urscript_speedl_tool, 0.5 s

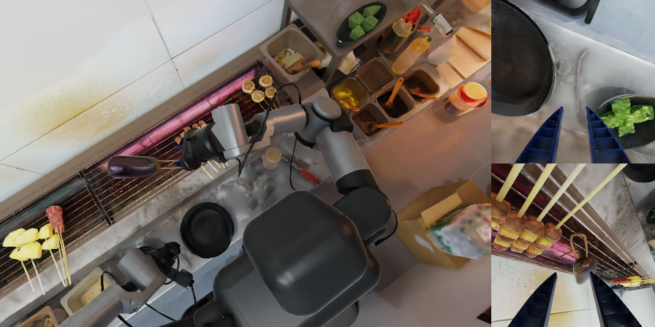R -213 818 213, -61 79 2, -9 -5 -99, 45. L -265 1024 -108, 1 100 4, -55 4 -83, 30. Camera 1123, 0 98 22, 100 0 0

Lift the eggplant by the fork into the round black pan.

speedl(in_tool([-0.048, 0.025, 0.050, -0.08, 0.11, -0.23]), a=5) # right
rq_move(144) # right
speedl(in_tool([0.006, 0.001, 0.038, -0.06, 0.03, 0.12]), a=5) # left
rq_move(181) # left
